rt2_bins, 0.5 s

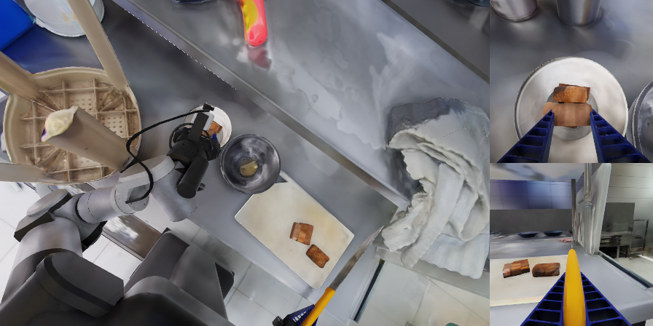R 153 -288 76, 97 -19 17, -19 -98 0, 19. L 394 258 77, 71 15 -69, 21 -98 0, 46. Camera 213 147 760, 24 -5 -97, 56 -81 18

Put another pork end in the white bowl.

0 128 128 128 128 128 128 255 127 128 127 128 128 128 117
